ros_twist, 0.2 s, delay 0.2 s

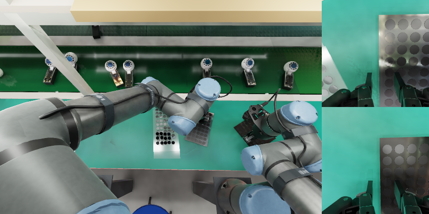R 251 -393 36, 0 0 -100, 52 -86 0, 32. L 328 -137 35, 0 0 -100, -30 -95 0, 32. Camera 79 0 758, 41 2 -91, 2 -100 -1

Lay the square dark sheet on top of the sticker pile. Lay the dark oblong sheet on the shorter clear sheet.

right_twist: {linear: {x: -0.001, y: -0.004, z: -0.010}, angular: {x: 0.00, y: 0.04, z: 0.05}}
right_gripper: {position: 0.000}
left_twist: {linear: {x: 0.000, y: 0.002, z: -0.008}, angular: {x: 0.00, y: 0.03, z: -0.01}}
left_gripper: {position: 0.000}
